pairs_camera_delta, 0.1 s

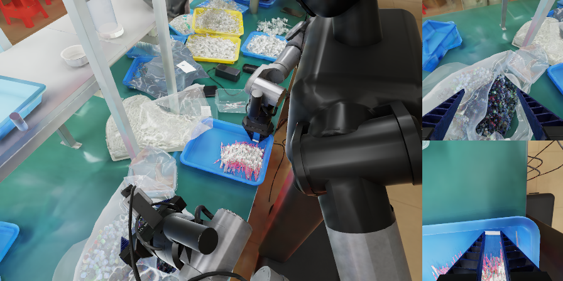R 187 -4 1043, 7 50 86, 91 32 -26, 29. L -168 192 597, -65 3 76, 60 -60 53, 103. Camera 819, 0 -63 -77

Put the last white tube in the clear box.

R: position x=-1 y=-23 z=-19 rotation rx=+0.1 ry=+0.1 rz=+0.1 grip=-7
